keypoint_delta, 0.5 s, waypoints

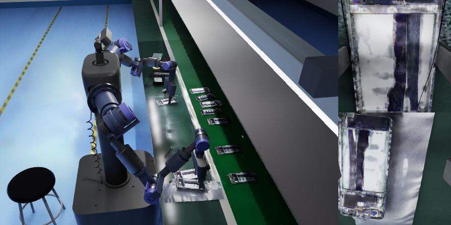R 156 1187 1105, 3 100 -1, 14 -1 -99, 90. L -13 1270 2038, -16 99 -6, -37 0 93, 77. Camera 1289, 0 56 83, 100 0 0

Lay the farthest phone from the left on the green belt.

R500500500500500500500500500 L499489501503499491496500508
